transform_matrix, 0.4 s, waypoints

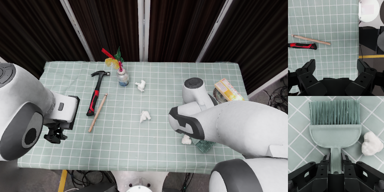R 433 -261 22, -24 -24 -94, -70 72 0, 21. L 327 253 301, -3 0 -100, -100 0 3, 85. Camera 206 -22 896, 39 3 -92, 8 -100 1
right matrix: -0.676 -0.696 -0.241 0.433 -0.655 0.718 -0.236 -0.261 0.337 -0.001 -0.941 0.022; gripper: 0.021
left matrix: -0.004 -1.000 -0.025 0.327 -1.000 0.004 0.002 0.253 -0.002 0.025 -1.000 0.301; gripper: 0.085

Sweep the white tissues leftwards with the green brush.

right matrix: -0.674 -0.697 -0.246 0.432 -0.657 0.717 -0.233 -0.264 0.338 0.005 -0.941 0.043; gripper: 0.000
